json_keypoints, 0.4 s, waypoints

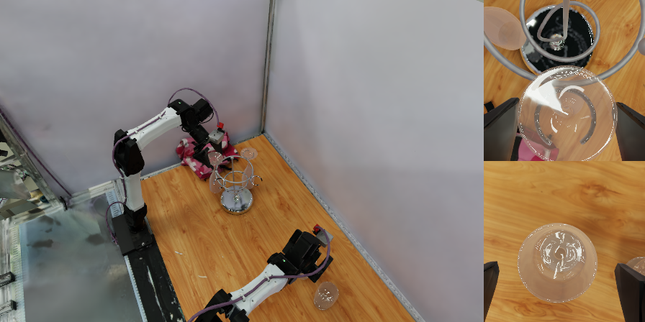R 496 -166 139, 72 20 -66, 27 -96 0, 92. L 370 313 250, 38 -66 -65, -86 -51 1, 70. Camera 88 -442 1174, 31 57 -76, 88 -47 0
{"right": {"points": [409.1, -190.5, 218.7, 480.7, -112.4, 139.4, 510.9, -220.3, 139.4]}, "left": {"points": [325.0, 392.1, 327.9, 331.7, 290.4, 250.4, 409.2, 335.7, 249.5]}}

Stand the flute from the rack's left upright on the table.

{"right": {"points": [409.5, -190.4, 219.0, 481.9, -114.9, 139.7, 510.5, -217.5, 139.7]}, "left": {"points": [324.5, 392.0, 328.7, 348.9, 300.4, 251.0, 391.5, 325.4, 250.7]}}
